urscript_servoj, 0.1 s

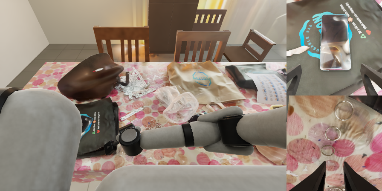R joints -33 1 -91 -90 -51 68 -77, 345 103 44, 7 -11 -99, 91 41 2, 26. L joints -15 99 -63 -104 66 -23 -10, 355 426 112, 68 -22 -69, -30 -95 1, 88. Torso joints 698. Base. Camera 64 61 658, 70 0 -71, 1 -100 0
servoj([-0.5695, 0.0211, -1.5807, -1.5721, -0.8907, 1.1839, -1.3373]) # right
rq_move(182) # right
servoj([-0.2532, 1.7363, -1.1040, -1.8185, 1.1497, -0.3994, -0.1692]) # left
rq_move(5) # left
set_torso([0.698])
set_base([0.000, 0.000, 0.0000])

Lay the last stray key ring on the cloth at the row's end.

servoj([-0.6458, 0.1033, -1.5894, -1.6600, -0.8868, 1.1129, -1.3476]) # right
rq_move(210) # right
rq_move(0) # left
